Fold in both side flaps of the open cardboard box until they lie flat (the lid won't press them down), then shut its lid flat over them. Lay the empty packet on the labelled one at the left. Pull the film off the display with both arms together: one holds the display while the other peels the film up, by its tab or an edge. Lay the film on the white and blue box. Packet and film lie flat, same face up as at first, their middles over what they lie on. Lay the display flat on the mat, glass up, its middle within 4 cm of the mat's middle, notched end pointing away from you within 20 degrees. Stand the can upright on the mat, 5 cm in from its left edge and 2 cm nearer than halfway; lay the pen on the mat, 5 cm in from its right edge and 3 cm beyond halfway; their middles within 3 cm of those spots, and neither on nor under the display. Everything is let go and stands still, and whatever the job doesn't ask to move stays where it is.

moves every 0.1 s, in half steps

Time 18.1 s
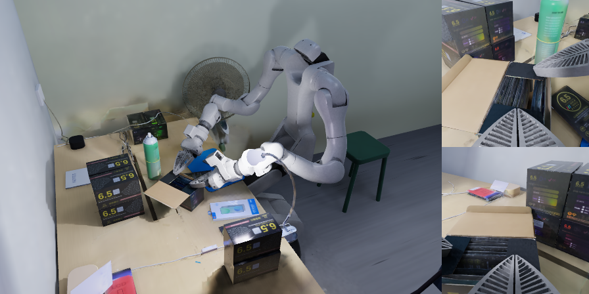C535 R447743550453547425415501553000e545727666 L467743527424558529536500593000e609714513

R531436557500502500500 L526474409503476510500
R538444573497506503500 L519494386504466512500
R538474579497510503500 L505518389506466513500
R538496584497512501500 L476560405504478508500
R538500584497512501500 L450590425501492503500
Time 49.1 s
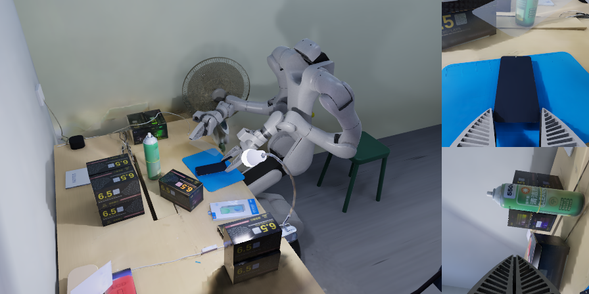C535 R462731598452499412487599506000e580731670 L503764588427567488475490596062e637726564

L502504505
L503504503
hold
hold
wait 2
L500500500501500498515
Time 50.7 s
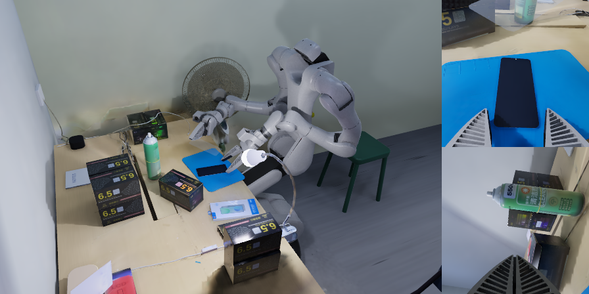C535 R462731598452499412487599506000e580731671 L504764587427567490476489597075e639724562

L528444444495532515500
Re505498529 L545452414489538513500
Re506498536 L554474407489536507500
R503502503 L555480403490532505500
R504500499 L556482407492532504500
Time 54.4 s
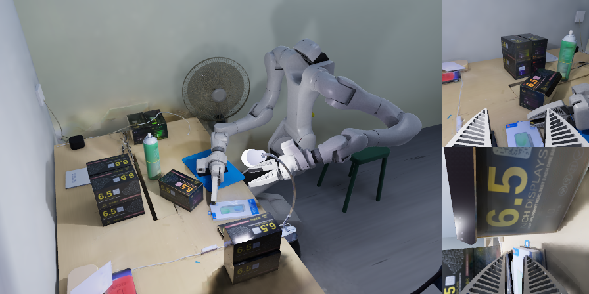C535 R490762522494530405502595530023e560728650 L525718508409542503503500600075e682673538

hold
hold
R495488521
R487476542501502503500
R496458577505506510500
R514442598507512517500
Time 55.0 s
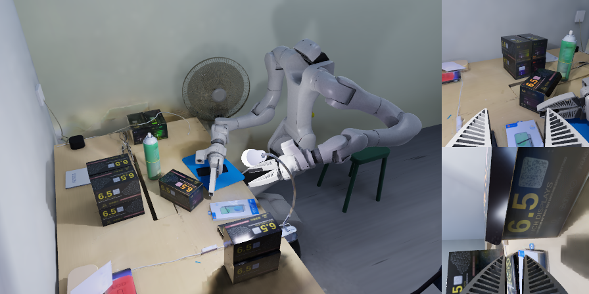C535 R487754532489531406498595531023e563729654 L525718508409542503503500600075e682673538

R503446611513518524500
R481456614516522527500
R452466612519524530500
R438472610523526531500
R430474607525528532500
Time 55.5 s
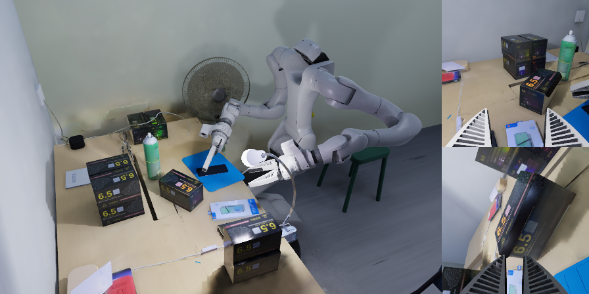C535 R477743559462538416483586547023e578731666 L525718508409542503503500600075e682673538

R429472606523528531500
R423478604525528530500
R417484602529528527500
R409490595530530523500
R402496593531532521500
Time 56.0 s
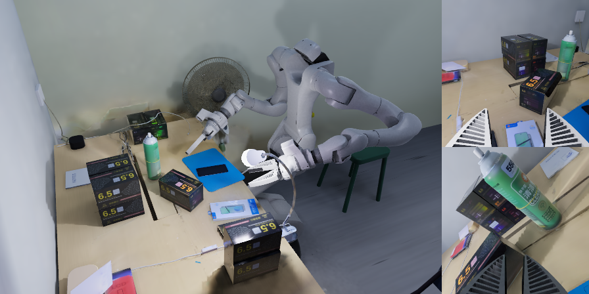C535 R457739584434544439479567571023e580731670 L525718508409542503503500600075e682673538

R396498580532532518500
R391502576533534514500e457502447
R387508568534534512500e449500427
R390514559533532508500
R389518556532530505500
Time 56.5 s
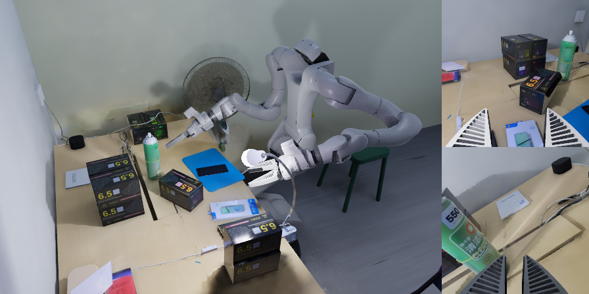C535 R430743602417550475497540591023e569730658 L525718508409542503503500600075e682673538

R388516558532530505500e431482418
R388516558532530501500e431472408
R397524544527526495500
R397528546527524490500
R398528549526522488500e404442424
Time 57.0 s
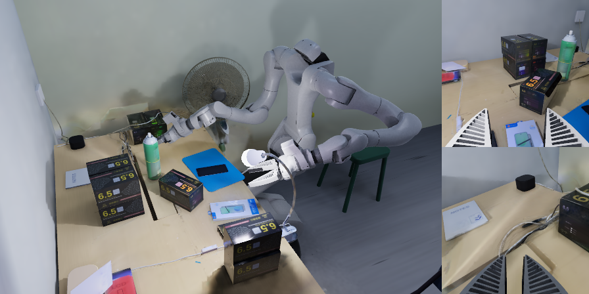C535 R405751617417555510521514597023e550723642 L525718508409542503503500600075e682673538

R398528549524522485500e399426420
R405534530521518482500
R440512515512510489500
R473488505
R495490502
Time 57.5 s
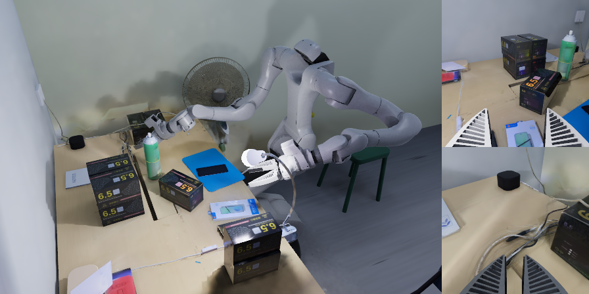C535 R390756622424560524530500595023e533711631 L525718508409542503503500600075e682673538

R500498506
R500498506
R500498506
R501498504
hold
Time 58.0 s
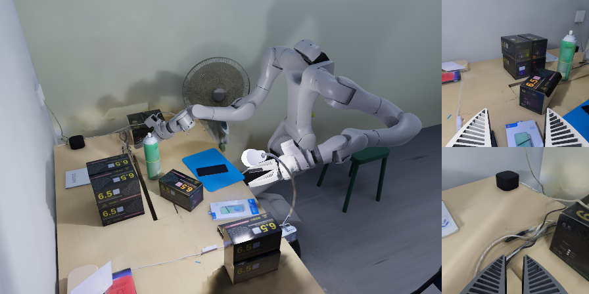C535 R390756623424560525531500595023e531710631 L525718508409542503503500600075e682673538

hold
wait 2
R466504513499500497522
R431506527498502493522
R408502531496502492512
R403492527494502494500
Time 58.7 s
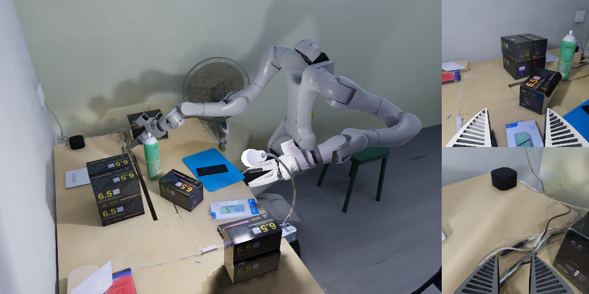C535 R380759627427563525532499595043e522703631 L525718508409542503503500600075e682673538

R419502526496502494500
R433512523
R459524513
R482530509e465432492
R494522500e477450492
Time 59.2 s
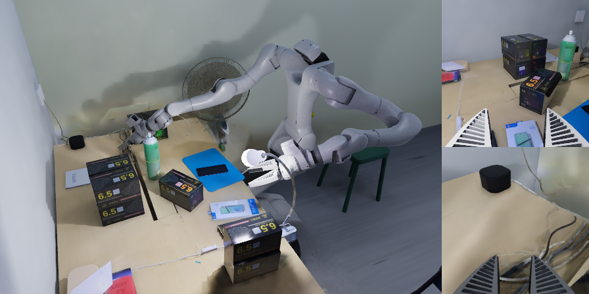C535 R368765634429566526533499594043e506683631 L525718508409542503503500600075e682673538

R503516473
R497504490
R497506497
R496502499
hold
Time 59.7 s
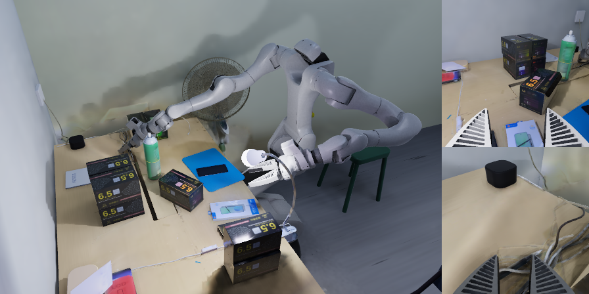C535 R368767631429566525533500595043e504678630 L525718508409542503503500600075e682673538

hold
hold
hold
hold
hold
R500502500500500500495
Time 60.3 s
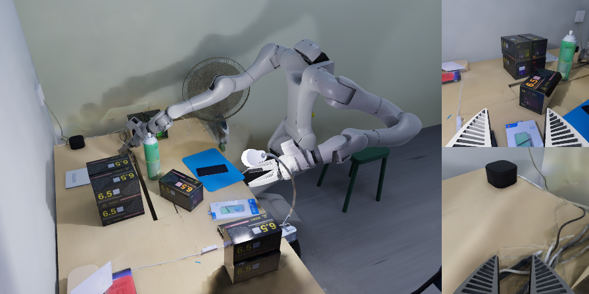C535 R367767631428566524532500595043e504677630 L525718508409542503503500600075e682673538

R500502500500500500495
R501500503500500500490
R502500501500500500490
R502502501500500500490
R504506499501500498490
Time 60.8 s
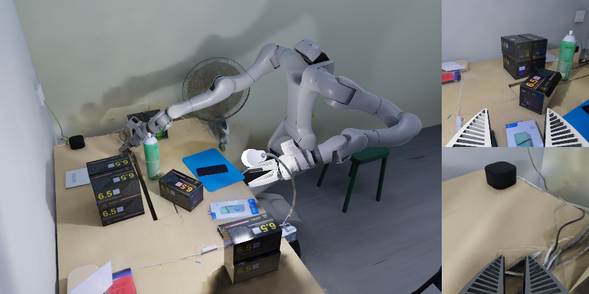C535 R367767632428565524532500595025e505678630 L525718508409542503503500600075e682673538

R503504497501500498490e496492499
R501500498500500500490
R499500497500500500490
R500500500500500500492
R500500500500500500494
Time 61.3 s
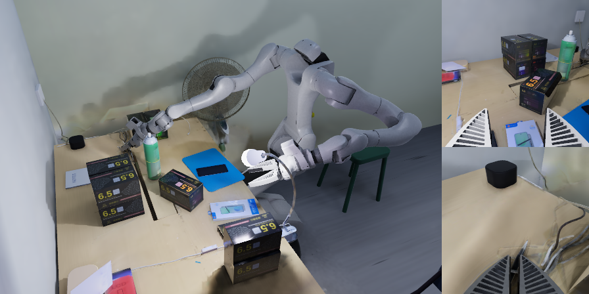C535 R367767631428565524532500595011e504677630 L525718508409542503503500600075e682673538

R500500500500500500495
R500500500500500500495
R500500500500500500495
R500500500500500500495
R500500500500500500505
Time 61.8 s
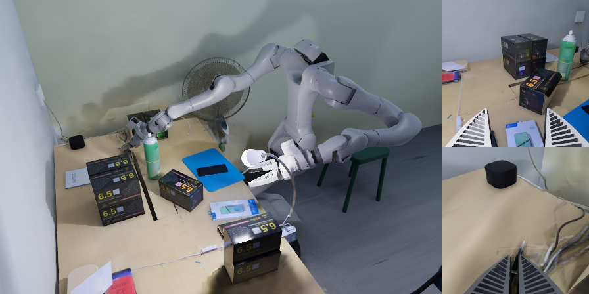C535 R367767632428565524532500595009e504677630 L525718508409542503503500600075e682673538

hold
hold
hold
R486490510504496512500
R472480520508492524500
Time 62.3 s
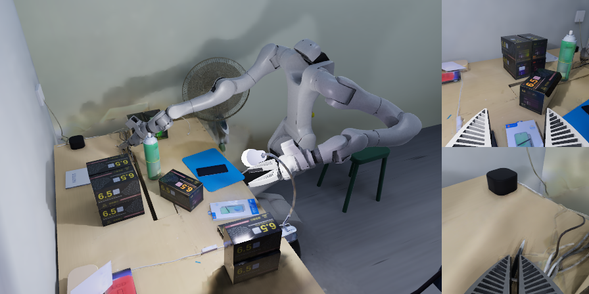C535 R365764632424561524531501595009e507682630 L525718508409542503503500600075e682673538

R479482524509494529500
R482480526509498529500
R498454518509502522500
R514438507507506515500
R559450478502486507500
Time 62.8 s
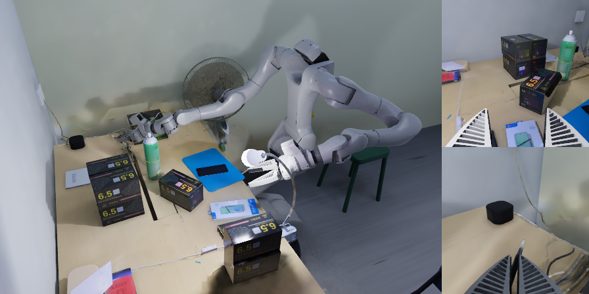C535 R363753636414544527530500595009e519700632 L525718508409542503503500600075e682673538

R594468455499466502500
R629484448501452498500e642642578
R652492443502446494500e638624597
R660500450504450495500e629598598
R656506460504458495500e616570587
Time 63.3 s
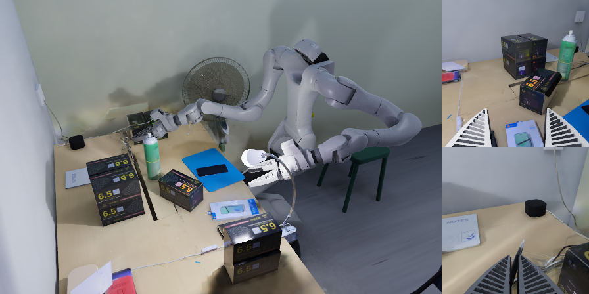C535 R390747623410544495495501600009e545724646 L525718508409542503503500600075e682673538

R644514470502470494500
R636514476501476496500
R636516474501480496500
R637518478501484496500
R638520476501484496500
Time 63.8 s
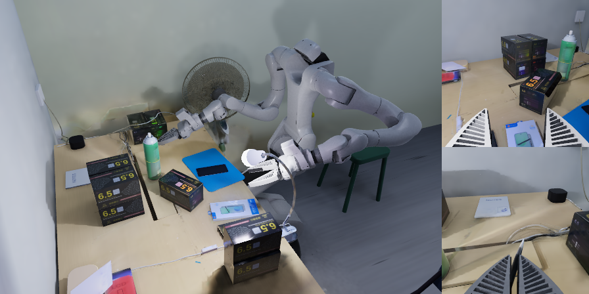C535 R422749617414546480478500597009e570730660 L525718508409542503503500600075e682673538

R638520476501484496500
R637520478501484496500
R637516478501484498500
R628520479501484496500
R620526483503484492500
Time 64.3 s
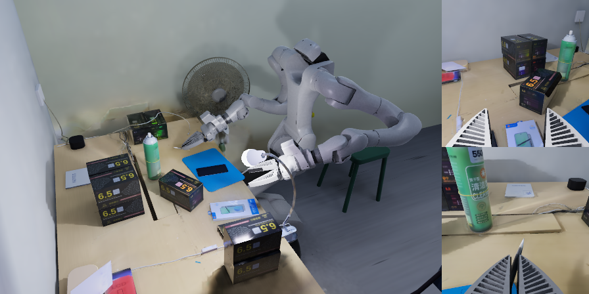C535 R450753613418548470466500594009e593728673 L525718508409542503503500600075e682673538

R598538488504486489500
R578548489505488487500
R563556490507490486500
R557558488508490484500
R535534491504492489500
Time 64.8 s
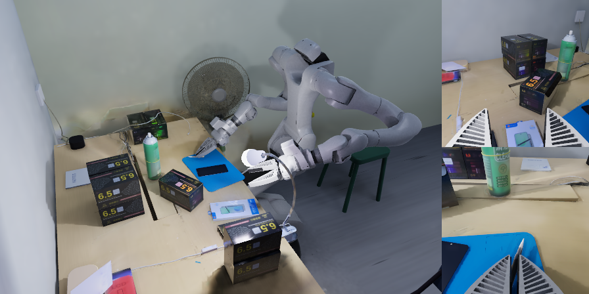C535 R469765611427559466457500590009e601725679 L525718508409542503503500600075e682673538

R515512493500496494500
R505502498
R503500497
R503500497
R503500497
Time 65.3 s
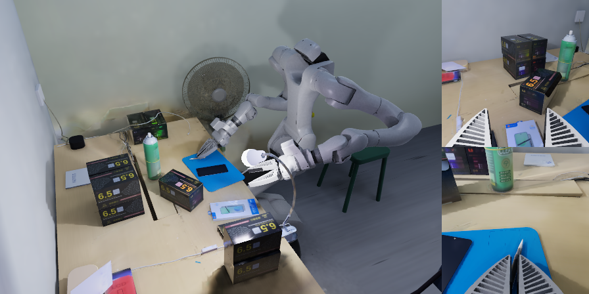C535 R469766610428560465456500590008e601725679 L525718508409542503503500600075e682673538

R503500497
hold
hold
R503500499500500500540
R503500499500500500540
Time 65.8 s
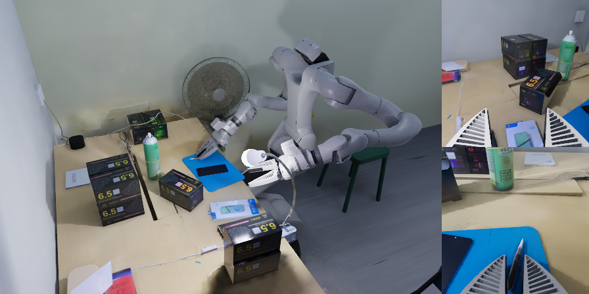C535 R470766610429561465456500590032e601725679 L525718508409542503503500600075e682673538

R501498498499500502540
R500500500500500500540
R500500500500500500540
R497500503500500500529
R494498506501502503514
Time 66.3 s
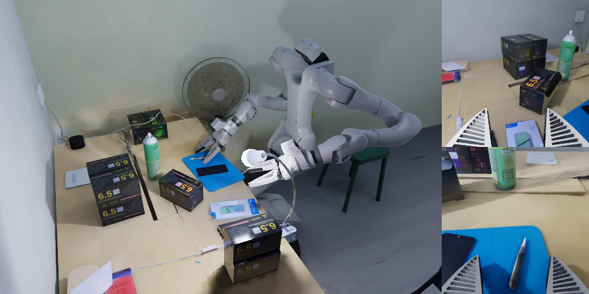C535 R471766610429561464456501590093e601725679 L525718508409542503503500600075e682673538

R496498505501502503505
R497498503
hold
hold
hold
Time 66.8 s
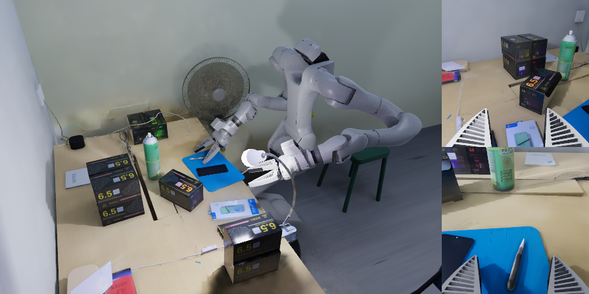C535 R470766610429560465456501590097e601725679 L525718508409542503503500600075e682673538

hold
R491456495499498502500
R484412490497496503500
R447404469494494511500
R422422449491492514500
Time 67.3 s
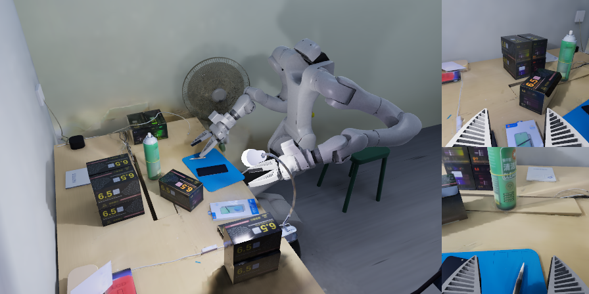C535 R464753606427557461454501589097e593728675 L525718508409542503503500600075e682673538

R409434440490488516500
R405436443492488516500
R404434443491488518500
R404432441490488518500
R404432443490490518500
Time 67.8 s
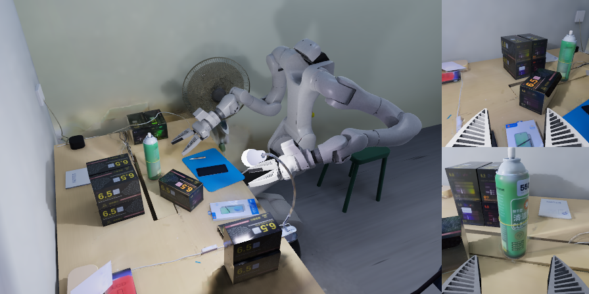C535 R443740592425544450445500583097e573731672 L525718508409542503503500600075e682673538

R404430443490490518500
R441454462494492511500e434496500
R478476484e466496505
R495492496
R499494497
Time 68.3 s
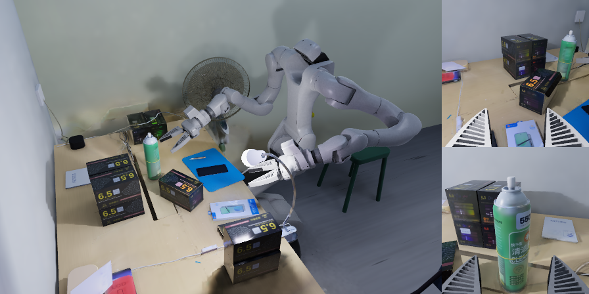C535 R433733587425538446442499581097e562731672 L525718508409542503503500600075e682673538

R499494496
R499494496
R501496498
hold
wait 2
R482500485
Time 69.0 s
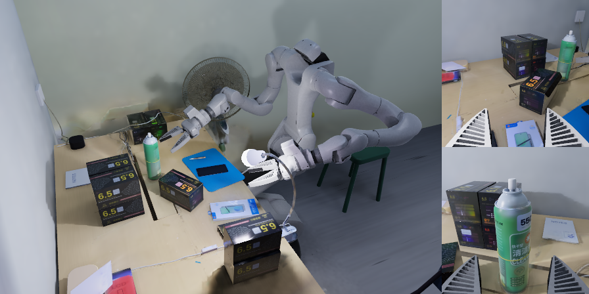C535 R433732586425538446441500581097e561731671 L525718508409542503503500600075e682673538

R465502473
R453502466
R447498469
R450496468
R450496468
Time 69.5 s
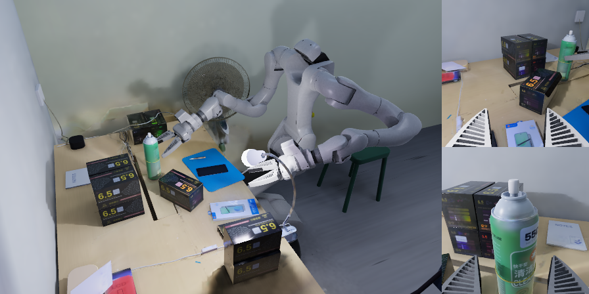C535 R423734578425538446441500581097e552729665 L525718508409542503503500600075e682673538

R451498466
R451498466
R470496477
R486494491
R496498499
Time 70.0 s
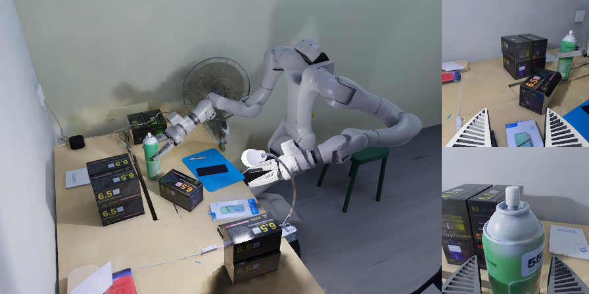C535 R415734573425538446442500581097e546727660 L525718508409542503503500600075e682673538

R500500500
R500500500
R500500500500500500460
R500500500500500500460
R500500500500500500470
